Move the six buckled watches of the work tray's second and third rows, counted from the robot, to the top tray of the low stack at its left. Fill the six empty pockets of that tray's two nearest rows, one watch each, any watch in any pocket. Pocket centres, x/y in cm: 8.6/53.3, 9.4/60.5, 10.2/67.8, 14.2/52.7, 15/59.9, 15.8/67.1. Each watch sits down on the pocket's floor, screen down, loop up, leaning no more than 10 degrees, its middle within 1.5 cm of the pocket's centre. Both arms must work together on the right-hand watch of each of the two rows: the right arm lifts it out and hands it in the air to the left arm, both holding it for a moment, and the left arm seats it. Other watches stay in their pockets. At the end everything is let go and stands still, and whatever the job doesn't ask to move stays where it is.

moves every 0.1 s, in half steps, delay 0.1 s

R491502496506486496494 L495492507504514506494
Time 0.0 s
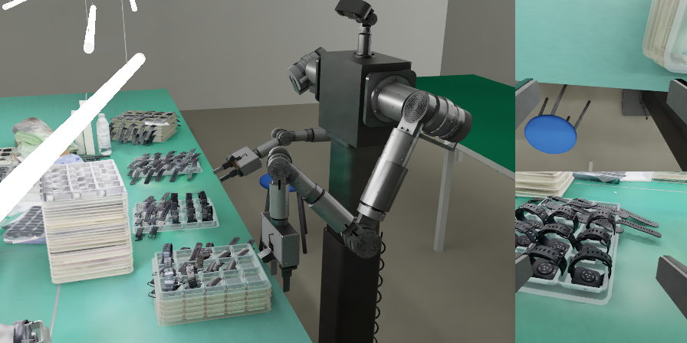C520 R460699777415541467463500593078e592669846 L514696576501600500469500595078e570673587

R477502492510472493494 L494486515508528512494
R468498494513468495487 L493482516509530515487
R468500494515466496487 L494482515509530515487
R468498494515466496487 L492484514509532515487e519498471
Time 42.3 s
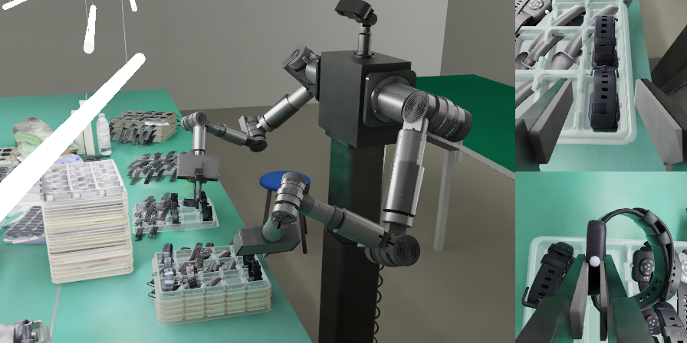C520 R445705730498584446402487483006e499675817 L499688596479570568596504526039e586664560

R501512468516496518500e485496480
R499508449520494529500e480494471
R497500437522492538500e475490463
R496486426520490548500e472488459
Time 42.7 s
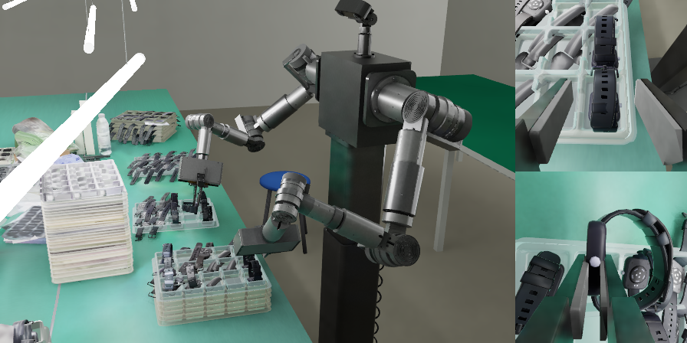C520 R444707722482590459407471478006e495674813 L499688596479570568596504526039e586664560

R501470413517486556500e469484456
R506454407513484560500e467480455
R513436401505482563500e466476454
R527426400497478560500e468474459
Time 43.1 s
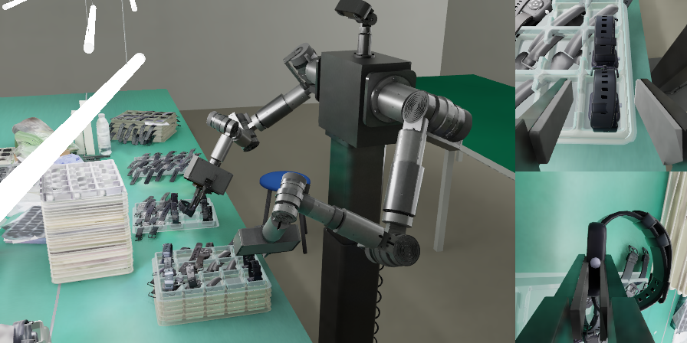C520 R444698703448577464430437466006e489670804 L499688596479570568596504526039e586664560

R539424406495478555500e469474460
R549426414492478549500e471474463
R551436429491478540500e477476472
R544450450493482530500e483482479
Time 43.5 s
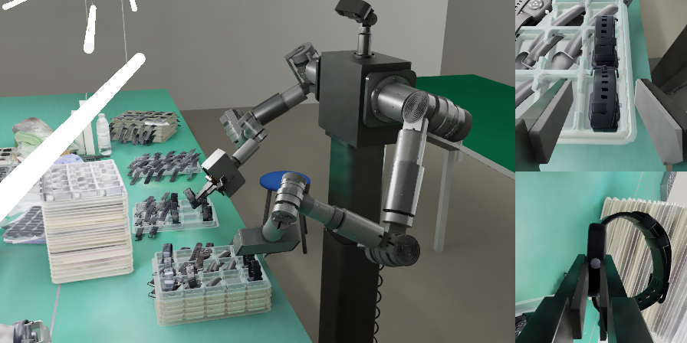C520 R453682685429550450466414462006e484665797 L499688596479570568596504526039e586664560

R529470469495488517500e490488489
R511490490498496505500e495496496
hold
hold
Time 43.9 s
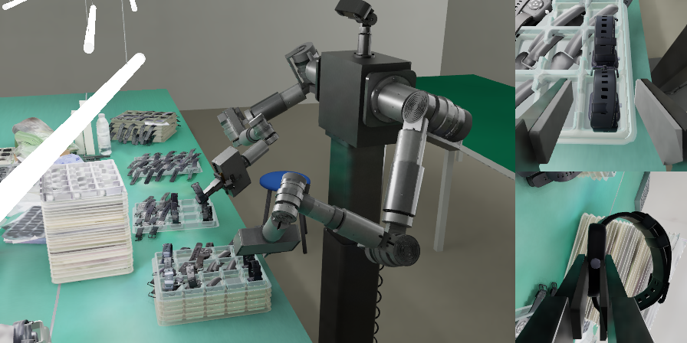C520 R456679682429545446472412463006e482664795 L499688596479570568596504526039e585664561

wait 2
L486500511504498500500e490502509
L451498542515492496500e459508532
L407492588529486489500e423510564
L372482636538484484500e391504592
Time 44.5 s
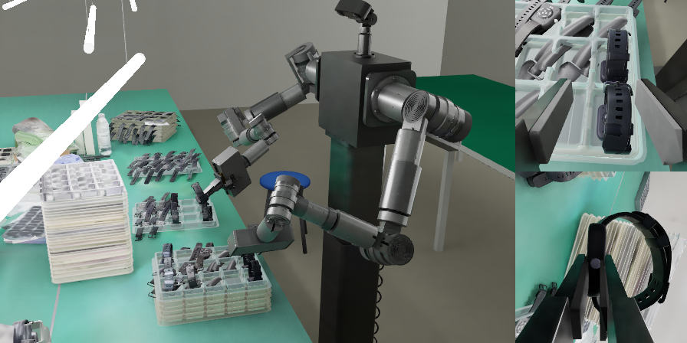C520 R456679682429545446472412463006e482664795 L489687604477564574595496532039e577665568

L361468677542486479500e375492615
L366454708541492477500e373476630
L387444721537498475500e380460633
L417440713530504476500e399452624
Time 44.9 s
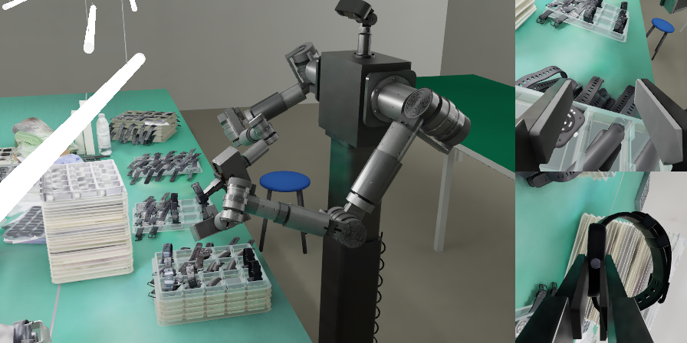C520 R456679682429545446472412463006e482664795 L462680643480544587588469536039e555662589

L447446678522506481500e425454600
L473462615512504488500e456468564
L492482549504504495500e482486527
L499494513
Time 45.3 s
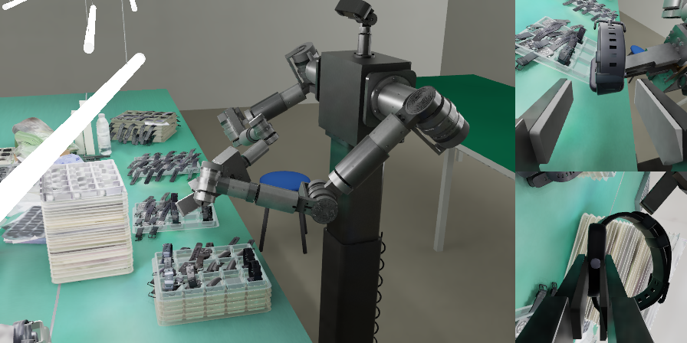C520 R456679682429545446472412463006e482664795 L455673668487537592585457529039e544655605

hold
hold
hold
L500500504497498501500
L501500512496498500500
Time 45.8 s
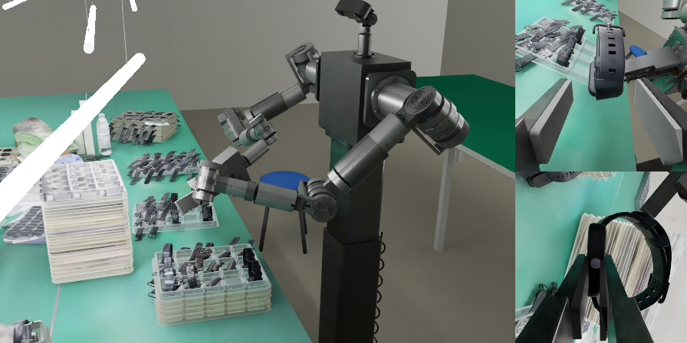C520 R456679682429545446472412463006e482664795 L455673668486538592585458530039e543655605

L502500514
L501500513496500500500e505502478
L501500512e504502471
L506506507493500501500
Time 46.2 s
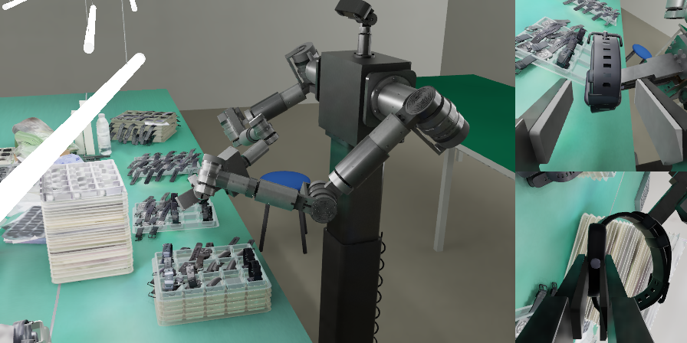C520 R456679682429545446472412463006e482664795 L455672671486540590585459532039e544656604

L502504505
L501504507
L499504508e501496478
L499502508e501494474
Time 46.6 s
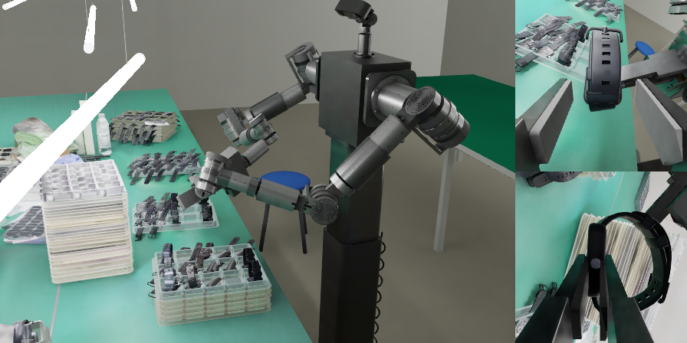C520 R456679682429545446472412463006e482664795 L455673673485541590585459532039e544656602

L500508500
L501504503
L500502504
Le499494482
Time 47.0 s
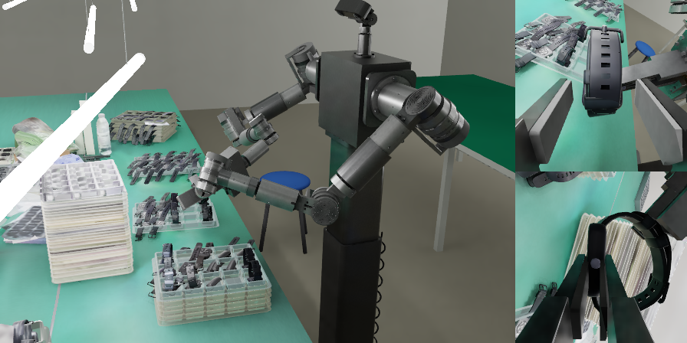C520 R456679682429545446472412463006e482664795 L455673673485542590585460533039e544655600

L498502504e499492478
L500506500
L501504503
L500502504
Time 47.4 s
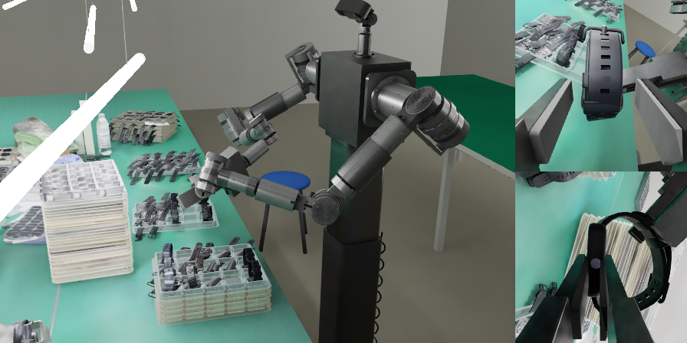C520 R456679682429545446472412463006e482664795 L455674674485542590585459533039e544654597

L500502504
L498502504e498494484
Le497492481
L501504498498500499494
L501502503500500500494
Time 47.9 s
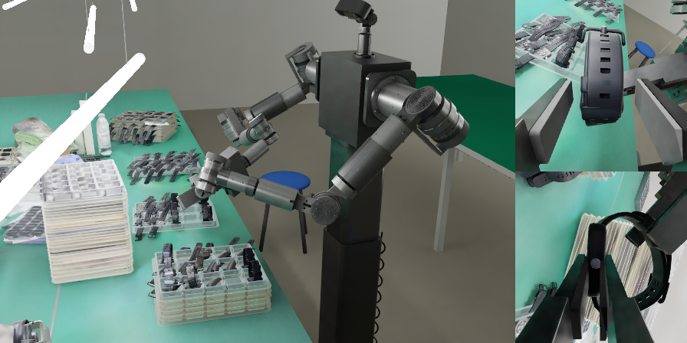C520 R456679682429545446472412463006e482664795 L455674675485542590585459533035e544654596

L498502504500500500487
L499502502500500500487
L500500500500500500487e500496491
L500500500500500500487e500496491
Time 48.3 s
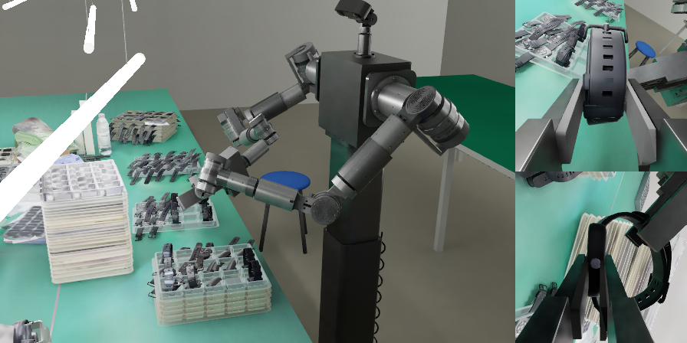C520 R456679682429545446472412463006e482664795 L454675675485541590585459533020e544653596

L501502498500500500489
L500500500500500500489
L500500500500500500494
L500500500500500500494
